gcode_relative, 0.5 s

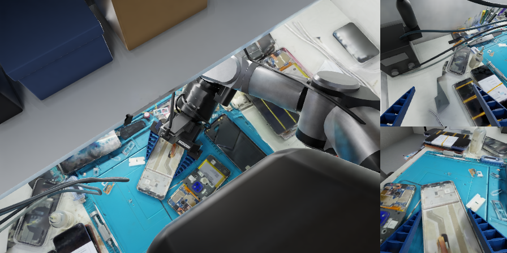R 316 -36 -1, -32 79 -52, 92 38 1, 80. L 249 409 155, 76 -33 -56, -40 -91 -1, 101. Camera 138 0 793, 27 -18 -95, -56 -83 0

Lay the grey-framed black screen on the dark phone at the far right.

T1 G91 G1 X0.6 Y-9.9 Z28.2 A0.0 B-0.3 C-2.0 S67.0
